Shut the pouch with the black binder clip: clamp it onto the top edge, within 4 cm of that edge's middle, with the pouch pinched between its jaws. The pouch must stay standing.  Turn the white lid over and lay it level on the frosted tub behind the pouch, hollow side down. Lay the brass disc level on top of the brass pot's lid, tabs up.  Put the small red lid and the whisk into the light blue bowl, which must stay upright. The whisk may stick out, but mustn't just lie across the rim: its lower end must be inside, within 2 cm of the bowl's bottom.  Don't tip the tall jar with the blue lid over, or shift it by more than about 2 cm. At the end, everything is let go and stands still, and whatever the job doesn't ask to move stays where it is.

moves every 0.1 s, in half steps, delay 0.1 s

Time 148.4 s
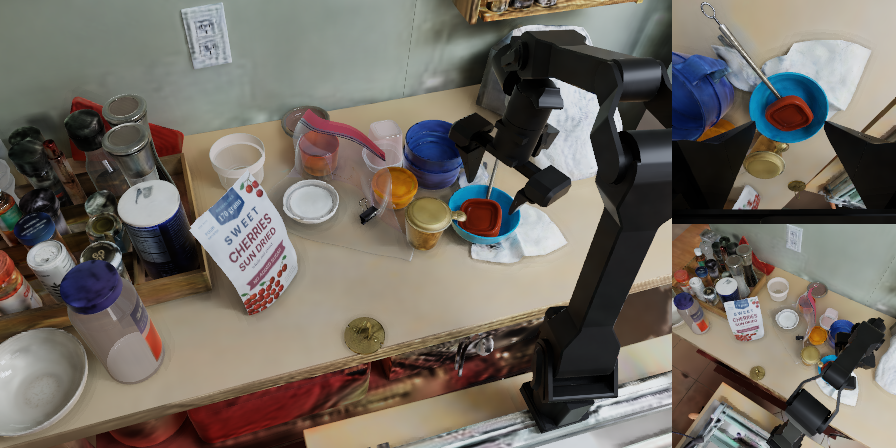C551 R561659392490599496562503421080

R436444506513494482464
R416434507516492478477
R418438502516492478500
R451464500509496487508
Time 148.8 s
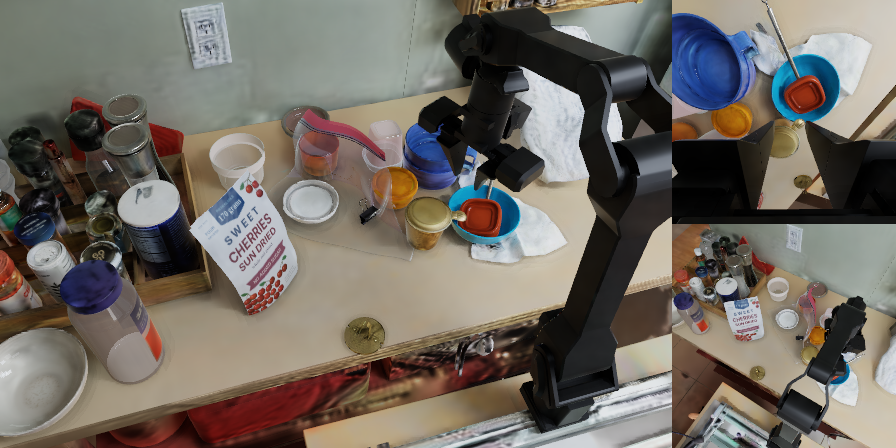C551 R549649393501600504566502425041

R484488499
R503502501
hold
hold
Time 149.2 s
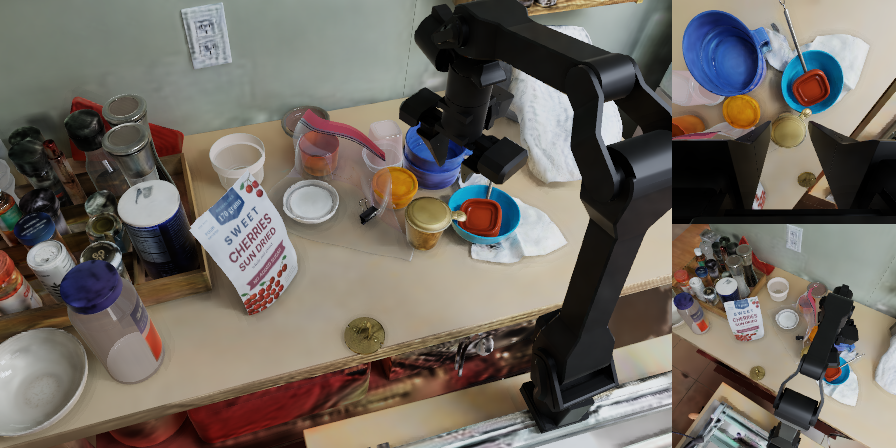C551 R545646393505600506566501425043

hold
R483504506
R438510516
R387522520499498498500
R356534513
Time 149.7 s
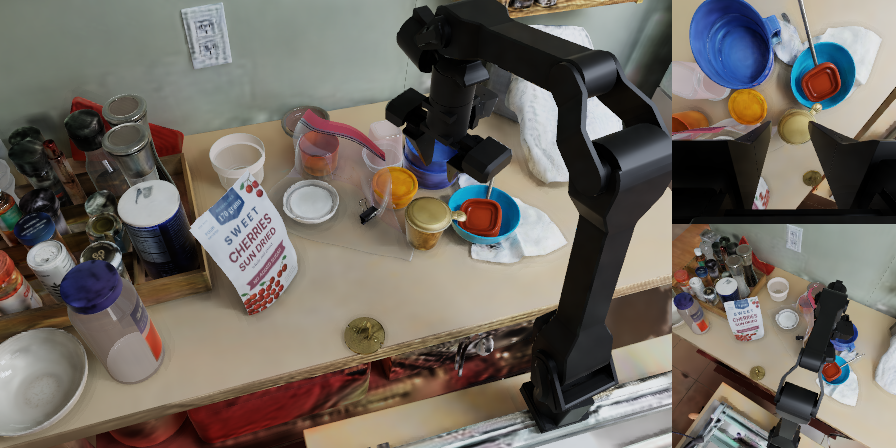C551 R533649396506600506567501426043

R361538501
R402526494
R458510497
R491502500
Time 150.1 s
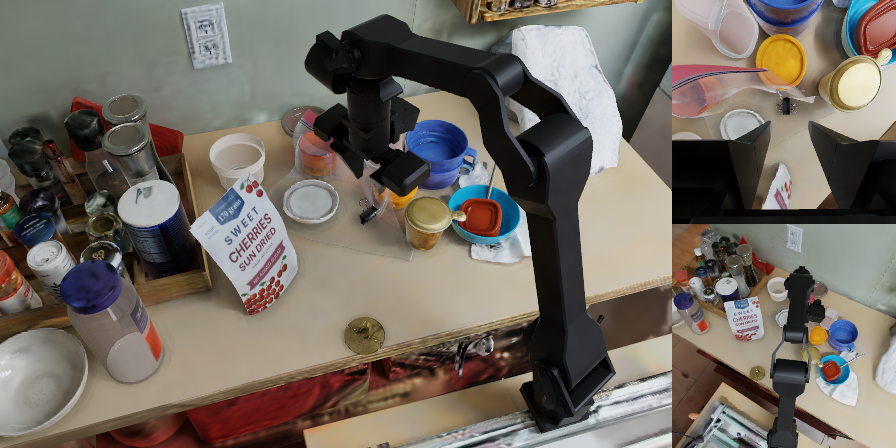C551 R513654395506600506567500426043

hold
hold
hold
R502520504
R502564508501498497500
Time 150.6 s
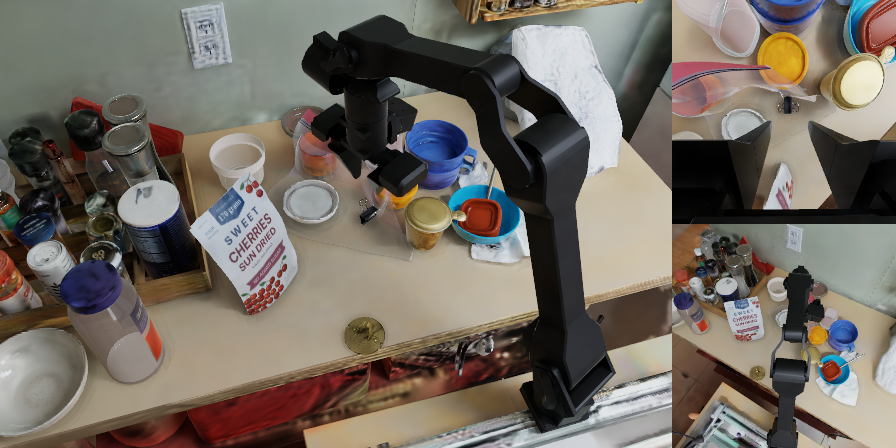C551 R513656395506600506567500426043

R506600508
R508588503
R504542500
R500508500
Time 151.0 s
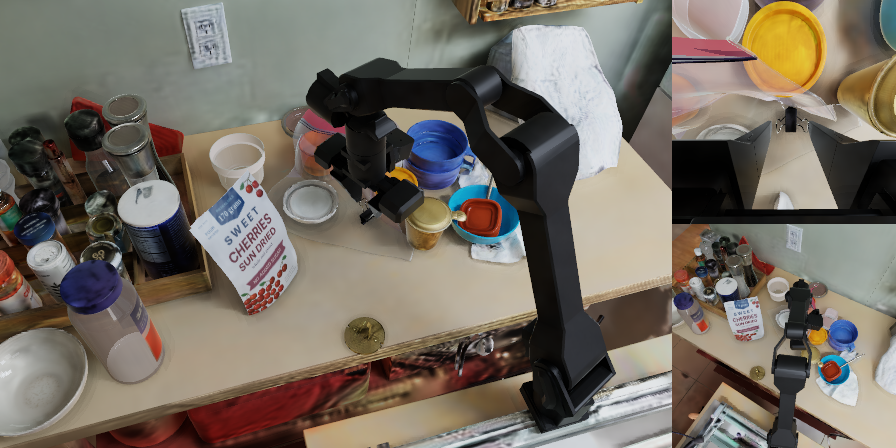C551 R514671396507600507568500426043

hold
hold
hold
R500500500500498500471
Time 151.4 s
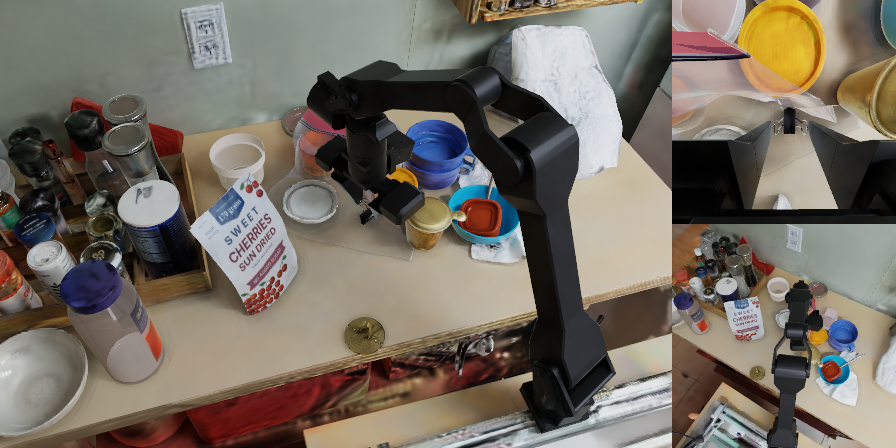C551 R514671396508600506568499426043

R500500500498498501471
R500500500500500500483
hold
hold
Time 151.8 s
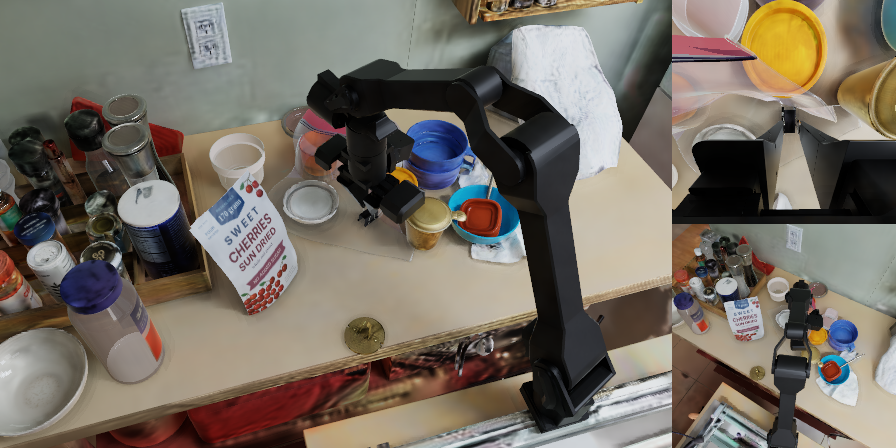C551 R514670396507600507568500427016

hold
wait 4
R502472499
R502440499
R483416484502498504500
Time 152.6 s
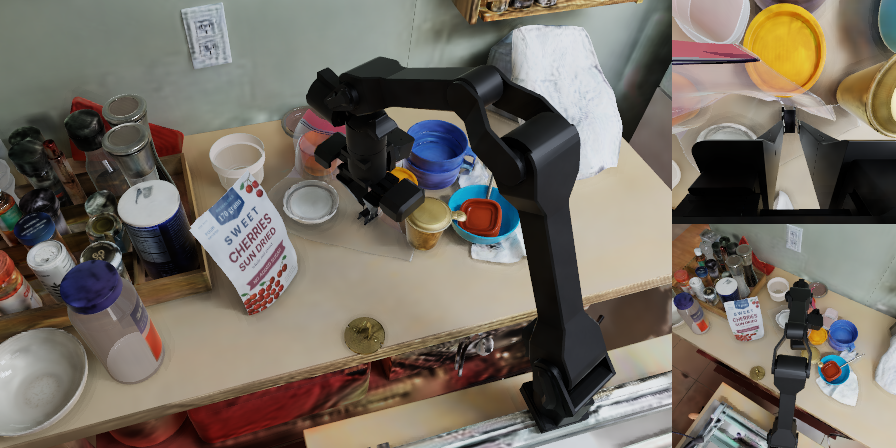C551 R514666396508600506568499427016

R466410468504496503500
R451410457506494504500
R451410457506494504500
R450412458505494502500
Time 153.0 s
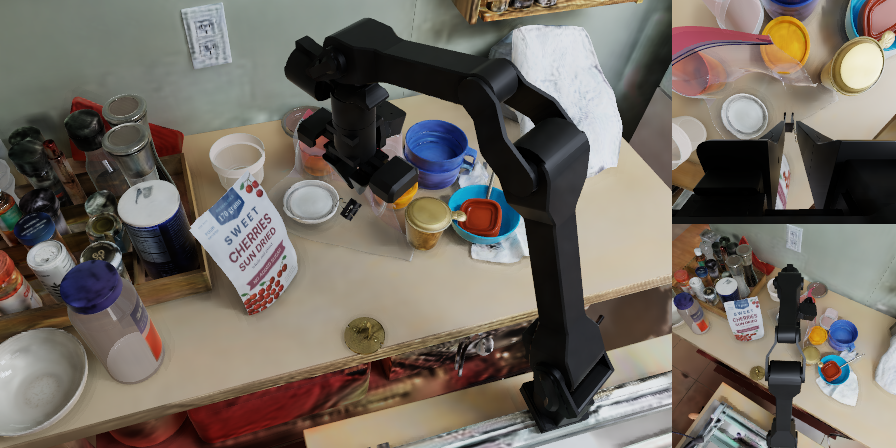C551 R507650390506599509570502429012

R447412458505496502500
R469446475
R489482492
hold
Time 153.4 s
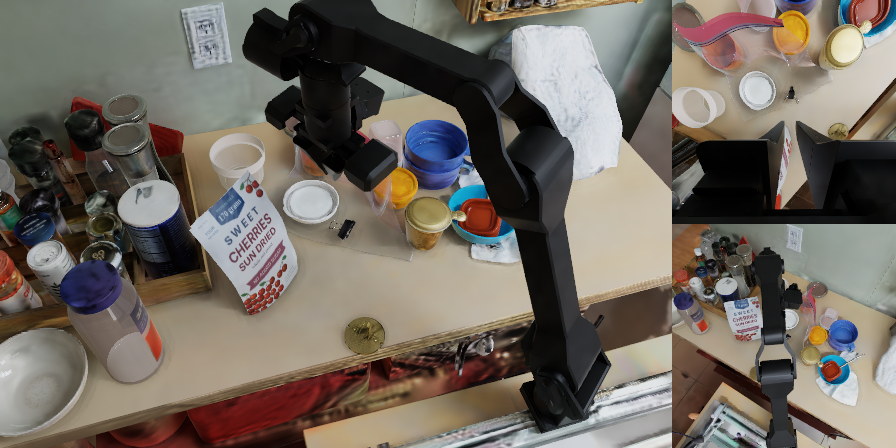C551 R499637383505599512572505430012

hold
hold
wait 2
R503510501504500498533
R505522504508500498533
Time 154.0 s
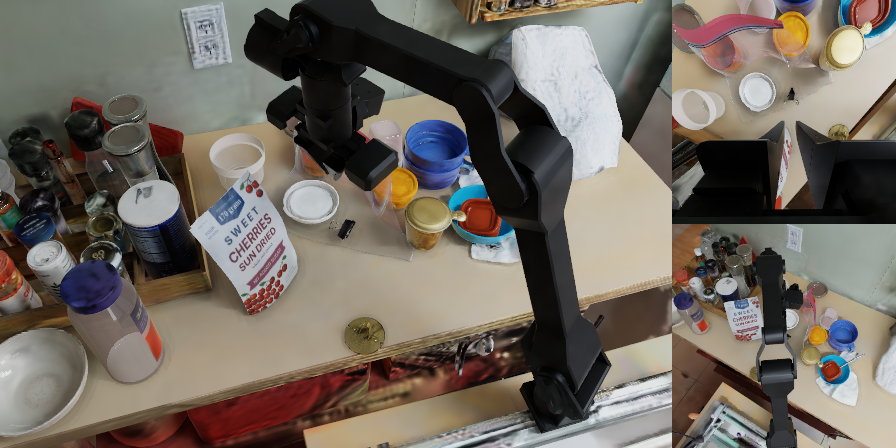C551 R500638384505599512572505430026

R505530504510500497519
R505528504509502495500
R505528504509502495500
R506526504509502495500
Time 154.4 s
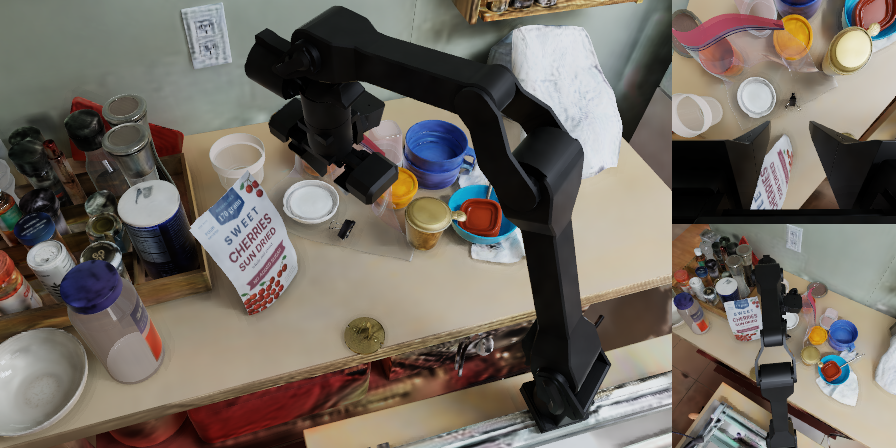C551 R500643384508598518572507431044

R505526502509500495500
R503518501505500497500
R503516501506500499500
R504516503506502499500
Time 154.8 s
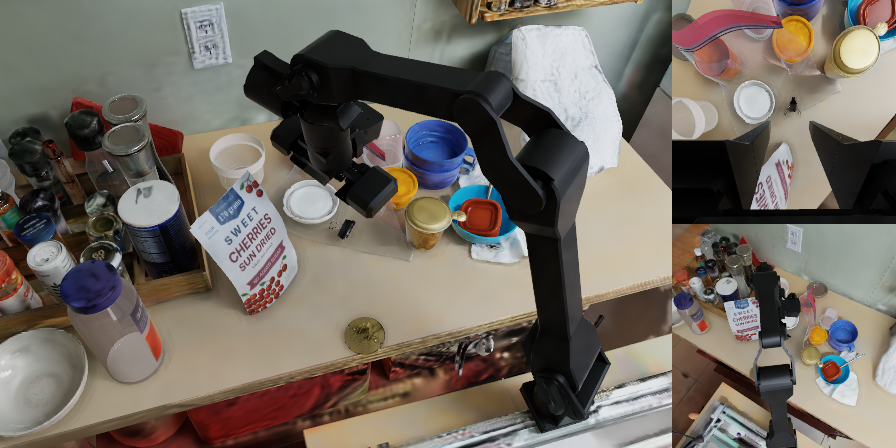C551 R501648385510597523572509431044

R504518503505502497500
R503514501505500497500
R503514501
R503512501504500498500
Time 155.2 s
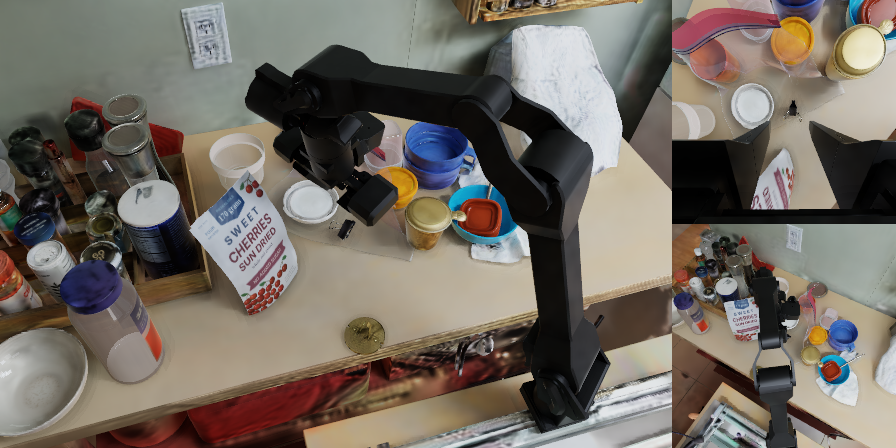C551 R502651385512596527572511431044

R503512501504500498500
R501510502504500498500
R501510502504502498500
R501508502
